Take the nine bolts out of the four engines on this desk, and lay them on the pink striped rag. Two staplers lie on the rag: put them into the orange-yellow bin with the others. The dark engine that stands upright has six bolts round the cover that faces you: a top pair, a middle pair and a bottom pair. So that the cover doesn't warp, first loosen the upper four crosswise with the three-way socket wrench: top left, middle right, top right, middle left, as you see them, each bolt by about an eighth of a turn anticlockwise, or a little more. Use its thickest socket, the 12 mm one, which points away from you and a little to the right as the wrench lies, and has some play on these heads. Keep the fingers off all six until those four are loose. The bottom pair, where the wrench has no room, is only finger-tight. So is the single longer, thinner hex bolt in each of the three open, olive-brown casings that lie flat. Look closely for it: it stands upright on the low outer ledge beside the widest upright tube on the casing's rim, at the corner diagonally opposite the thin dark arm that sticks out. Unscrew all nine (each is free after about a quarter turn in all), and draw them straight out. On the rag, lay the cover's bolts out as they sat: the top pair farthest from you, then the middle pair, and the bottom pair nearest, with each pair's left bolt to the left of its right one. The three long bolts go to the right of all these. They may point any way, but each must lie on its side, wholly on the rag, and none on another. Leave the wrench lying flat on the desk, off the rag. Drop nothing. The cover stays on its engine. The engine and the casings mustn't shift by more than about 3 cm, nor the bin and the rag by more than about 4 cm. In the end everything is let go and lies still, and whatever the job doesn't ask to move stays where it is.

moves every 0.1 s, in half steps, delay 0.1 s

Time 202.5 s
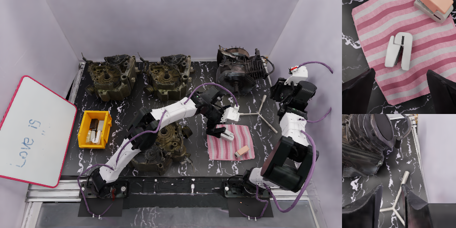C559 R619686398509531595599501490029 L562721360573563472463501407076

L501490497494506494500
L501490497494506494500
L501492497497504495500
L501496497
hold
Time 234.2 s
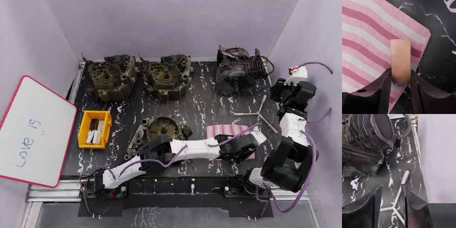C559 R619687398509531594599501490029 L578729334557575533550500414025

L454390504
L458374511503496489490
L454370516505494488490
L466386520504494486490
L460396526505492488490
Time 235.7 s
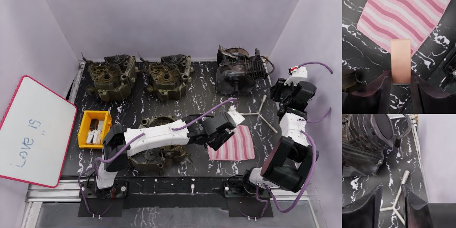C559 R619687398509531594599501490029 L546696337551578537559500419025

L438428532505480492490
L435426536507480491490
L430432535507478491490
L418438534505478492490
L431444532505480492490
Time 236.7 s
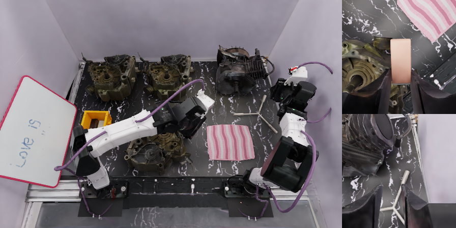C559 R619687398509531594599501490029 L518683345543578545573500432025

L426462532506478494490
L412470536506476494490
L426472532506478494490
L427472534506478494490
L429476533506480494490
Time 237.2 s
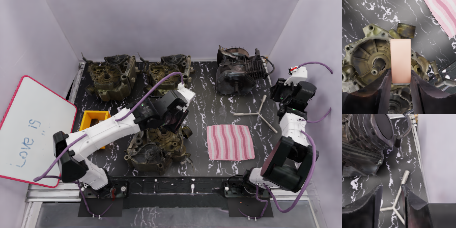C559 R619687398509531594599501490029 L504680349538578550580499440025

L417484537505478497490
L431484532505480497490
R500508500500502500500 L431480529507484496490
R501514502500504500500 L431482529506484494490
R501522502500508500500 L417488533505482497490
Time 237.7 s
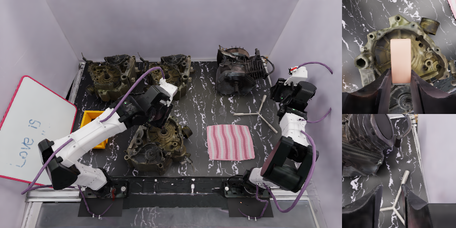C559 R620687398511531594599501489029 L487681354530579554588500452025

R500524500498508501500 L433486528505486497490
R497542502499512503500 L436486526505488497490
R496554505499516503500 L435492524505490497490
R499568505499520503500 L421500528503486498490
R501558506499518503500 L436494526505488497490
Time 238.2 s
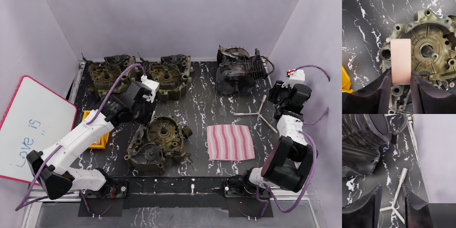C559 R619693397516533593598501483029 L473683358524579556592500462025

R506556506503520501500 L439494527507490496490
R507554508504522500500 L439498527507492496490
R504562507504526500500 L425506530505488497490
R504552507503522501500 L441496530510492497490
R506550506504524500500 L445494533511494496490
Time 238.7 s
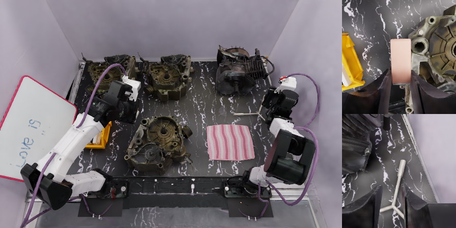C559 R619706398526535590596501472029 L457687360515581556596500473025

R509548507506524499500 L446498534511494496490
R506558506506526499500 L431504541511490496490
R505554504503522501500 L445498537514492496490
R506546503504520500500 L448500538514496496490
R508536502507520500500 L446502539516496495490
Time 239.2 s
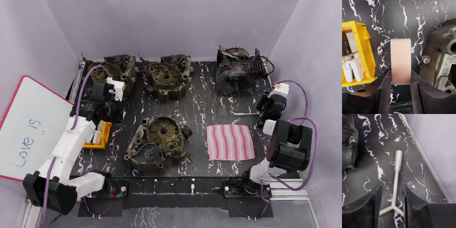C559 R619715398537535586592500461029 L444691361511582556598500481025

R505544501506520499500 L432508542516494495490
R502542499504516500500 L443504541515494498490
R502538499504512500500 L447504540516498500490
R502530499506508499500 L447506543516498500490
R502530499504506500500 L433514544516496500490
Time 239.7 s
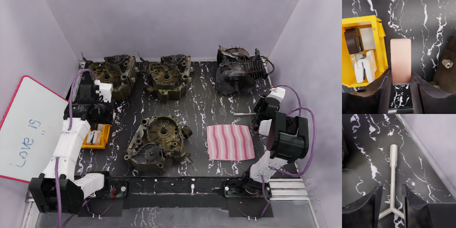C559 R620723399544534583589499453029 L430698363506582556599499490025

R499530498 L441510542514494501490
R496524498 L450510541514498501490
R495520499 L458508543514500501490
R494520497 L457508542514500501490
R494522497 L459504541514500501490
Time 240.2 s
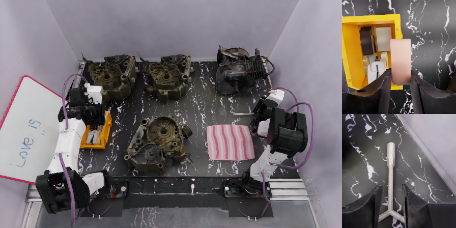C559 R621726399545533583588499453029 L421703365503582557600500496025

R494522494 L467500538514502501490
R495520496 L473494537514502501490
R494518494 L481492535514502501490
R494514494 L484492532512502500490
R494512494 L483492531512502500490
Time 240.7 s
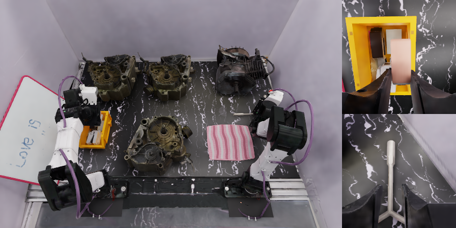C559 R621727399545533583588499453029 L416706366502582558600500497025

R494512494 L481494530512500500490
R494512494 L478494529512500500490
R495512496 L481494530512500500490
R496508498 L485490530512502500490
L490488529513502502490
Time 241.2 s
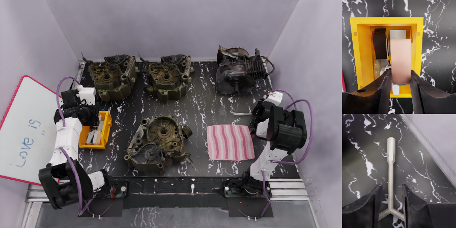C559 R620729398545533583588500452029 L414707367501582558600499499025

L493486527510504501490
L493486527510502501490
L492484526510502501490
L493484527510502501490
L494482525510502501490
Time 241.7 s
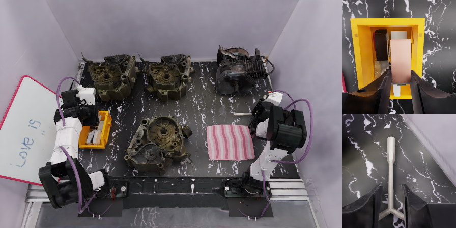C559 R620729398545533583588500452029 L414708368502581558600499498025

L493482520510502501490
L496482516508502502490
L495484512507500500490
L498486508
L499494503
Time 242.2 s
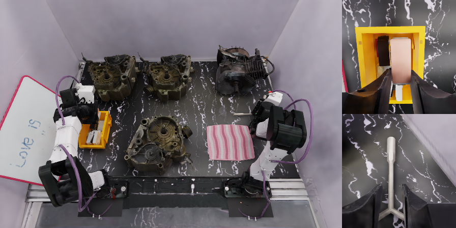C559 R620729398545533583588500452029 L413706370502579562600500497025

hold
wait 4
R500504500 L501512497
R500508500 L501524497
R499516503502500499500 L500546496
R499518503 L499566494
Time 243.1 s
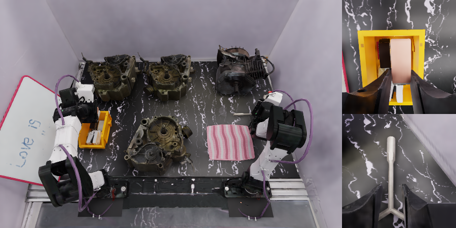C559 R620730398545533583588500452029 L412706371502578563600500497025

R499514503 L499564491
R502506503 L500558496
R504500507508500498500 L500550500
R503502505506500499500 L502552499
R502502503 L502544496
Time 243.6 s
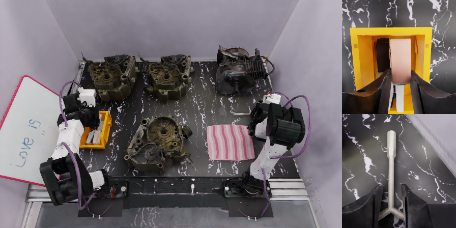C559 R620733398545533583588500452029 L412715370502578563600500498025

R502500503504500500495 L502538496
R501504502504500500495 L501534497
R501506502 L503538494
R501506502 L504538491
R500506500 L503538489
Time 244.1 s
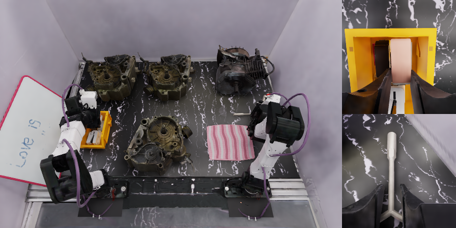C559 R620733399545530584588501452025 L412718371501578563600500498025

R499506498 L504538491
R499506498 L503540489
R499506498 L505536488
R499506498 L505528488
R499506498 L504522491
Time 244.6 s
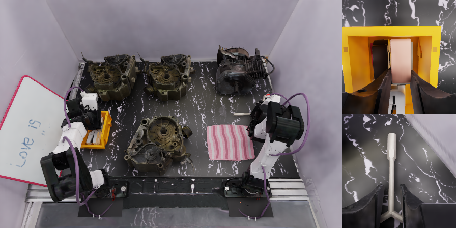C559 R620733399545530584588501452025 L412721371501578563600500498025

R499506498 L504522491
R499506498 L505522488
R501506497 L505522488
R501506497 L505520488
R499506498 L504514491
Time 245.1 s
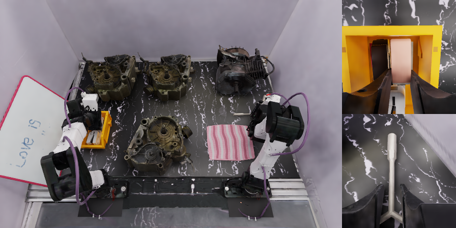C559 R620733399545530584588501452025 L412723370502578562600500498025

R499506498 L502508496
R499506498
R499506498
R499506498
R501506497
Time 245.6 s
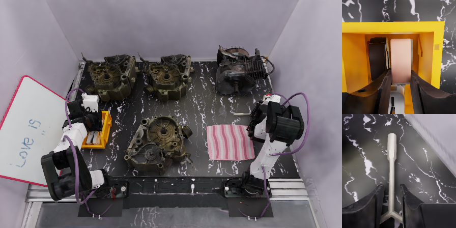C559 R620733399545530584588501452025 L412723370502578562600500497025

R501506497497500499476 L501500497500502500514
R499506498497500499476 L501500497500502500508
R499506498497500499485 L501500497500500500506
R501506497497500499493
R501506497497500499493
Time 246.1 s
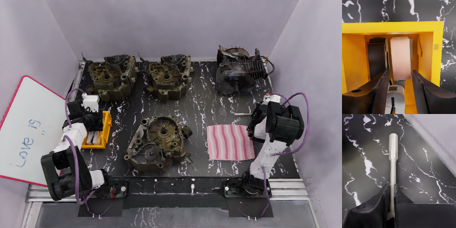C559 R620733399545529584588501452008 L413724370502578562600500497032

R501506497497500499493
R499506498
R501506497
R501506497
R499506498
R499506498
R499506498
R501506497
R501506497
R501506497
R501506497
R499506498
R501506497
R501506497
R501506497
R501498497501500497493 L499488498
R501488497504500495493 L499474498
R501480497509500492493 L501446497
R501470497514500492493 L498416501
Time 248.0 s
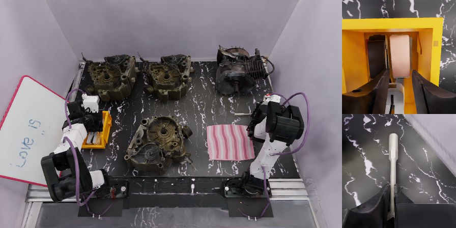C559 R620733399545529584588501452008 L413723368502579561600499497032

R501470497514500492493 L497420506
R500458493514500492493 L521426504501506502500
R502446492514500492493 L548442495497510499500
R501438490514500492493 L559448490495512499500
R499426482510500494493 L571446495499512498500
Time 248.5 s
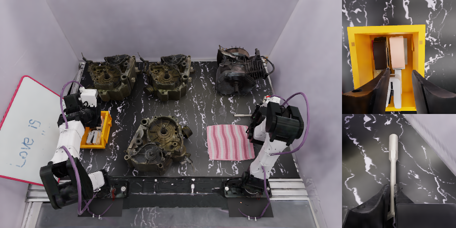C559 R619733396545529584588501452008 L419709369505578562600501492032

R499410479510500494493 L572448497499512498500
R498398478511500496493 L581454499499512498500
R501398490515500494493 L563464500499508498500
R484394493520500495493 L561464506502508499500
R466396490522500494493 L563460512502510499500
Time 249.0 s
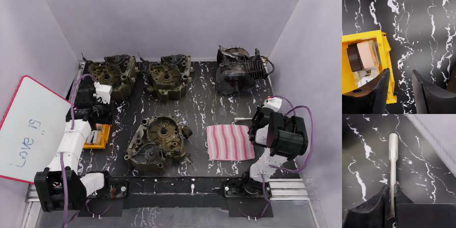C559 R617727390545534582588499452008 L432704369512578561598500482032

R450394478521502497493 L575452521504516500500
R460396491526502496493 L562458522504514500500
R459394494527506498493 L550470538502516499504
R457404490525510499493 L540478548500520500500
R440408482522510501493 L544476567502526499500
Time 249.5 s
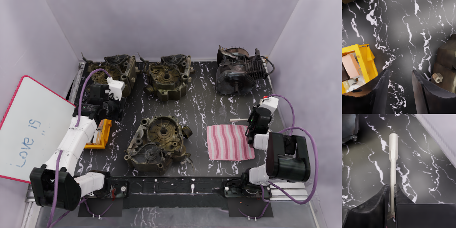C559 R606720384542536583589498455008 L443698372518577561596500472035

R456410489526508501493 L538476556504524500500
R457414495527512503493 L530472563506530499500
R454422497524514505493 L520468574508534498500
R434422499523514507493 L514464594510540497500
R448414510527512507493 L510474576508534498500
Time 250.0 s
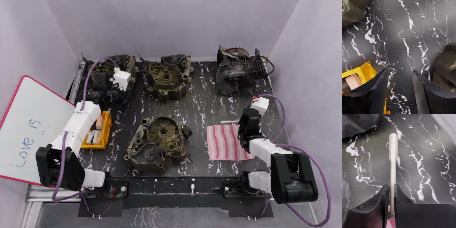C559 R591718379540539583591497458008 L448695385526577559591500459035

R451400524533516508493 L491478568505532497500
R450394537537520511493 L479476563503530498500
R433394540537518511493 L464468577505530497500
R442404539535516512493 L470476564505526497500
R447408543533518513493 L475484552502526496500
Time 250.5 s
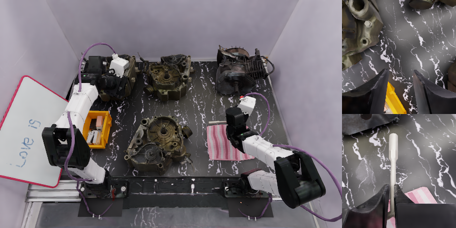C559 R577713380539538584591498459008 L441691399532575557586501450035

R448410549531518514493 L479486547501528497500
R431404560531516517493 L474480557501528497500
R441406553532514516493 L477486548502524496500
R446404558531516517493 L485494530500520496500
R455408557530516515493 L495498515497518495500
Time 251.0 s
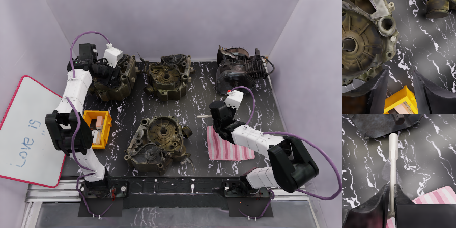C559 R566710385540537584590500457008 L435689408537575555582502442035

R452410561527516514493 L499492514500516496500
R452410556530512515493 L497492518501514495500
R465414551529512513493 L499498510500512496500
R477418548529512513493 L502498508500510496500
R485418549529512513493 L506498506500510496500
